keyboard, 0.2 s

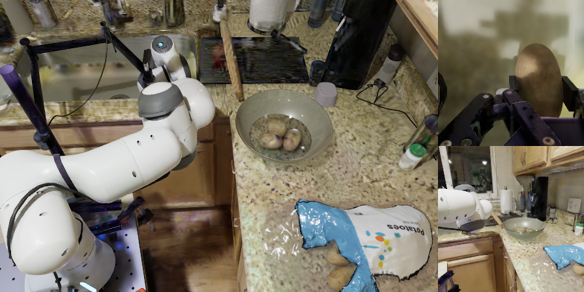R -199 956 1063, -5 88 47, 10 -46 88, 50. Camera 863, 0 80 60, 100 0 0

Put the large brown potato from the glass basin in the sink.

> a42 f38 s35 k11 e1 j5 x40
